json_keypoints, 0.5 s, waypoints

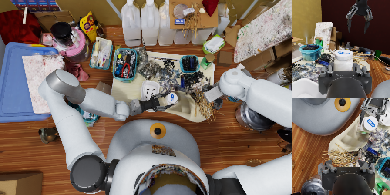R 370 -228 176, 0 0 -100, 79 61 0, 86. L 369 -54 82, 38 -89 -24, -91 -41 6, 58. Camera 112 54 1128, 23 3 -97, 13 -99 0
{"right": {"points": [369.1, -227.8, 296.4, 327.7, -260.2, 176.2, 411.3, -195.2, 176.5]}, "left": {"points": [322.8, 53.4, 111.7, 333.2, -69.4, 84.6, 404.1, -37.8, 80.2]}}

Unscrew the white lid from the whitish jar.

{"right": {"points": [367.6, -164.7, 286.9, 329.3, -194.5, 166.7, 406.6, -134.2, 167.1]}, "left": {"points": [322.0, 53.6, 102.0, 351.3, -60.7, 73.5, 384.3, -46.0, 71.5]}}
